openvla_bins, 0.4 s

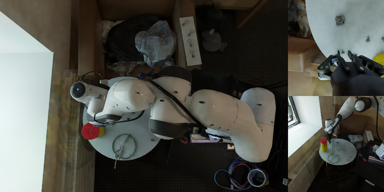R -273 31 1089, 2 16 99, 20 97 -16, 39. Camera 1011, 0 -15 -99

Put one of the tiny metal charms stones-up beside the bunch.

131 128 124 127 131 128 82
